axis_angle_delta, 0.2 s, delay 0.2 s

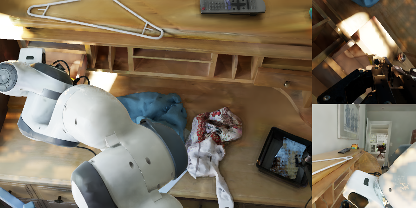R 509 479 263, 58 1 -82, -69 54 -48, 7. Camera -188 -26 1352, 54 14 -83, 26 -97 0

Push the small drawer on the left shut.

position: -1.6 -0.4 -2.2; rotation: 0.70 -0.01 -0.71 21.9; gripper: 0.0
